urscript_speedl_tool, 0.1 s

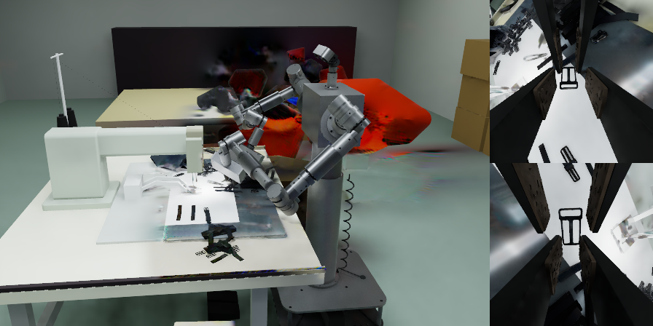R -50 749 1831, -45 87 -18, -82 -33 47, 18. L -61 736 1798, 8 74 67, 82 33 -47, 34. Camera 839, 0 34 94, 100 0 0

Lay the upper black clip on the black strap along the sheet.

speedl(in_tool([0.000, 0.000, 0.000, 0.00, 0.00, 0.00]), a=5) # right
rq_move(206) # right
speedl(in_tool([0.000, 0.000, 0.000, -0.04, 0.00, -0.01]), a=5) # left
rq_move(145) # left
